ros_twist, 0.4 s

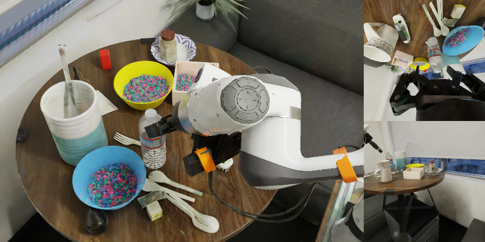R 509 155 201, 54 -30 -78, 51 86 2, 89. Camera 222 640 888, 30 -56 -77, -88 -48 0

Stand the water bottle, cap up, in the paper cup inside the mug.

twist: {linear: {x: 0.021, y: 0.022, z: 0.005}, angular: {x: 0.02, y: 0.03, z: 0.04}}
gripper: {position: 0.089}
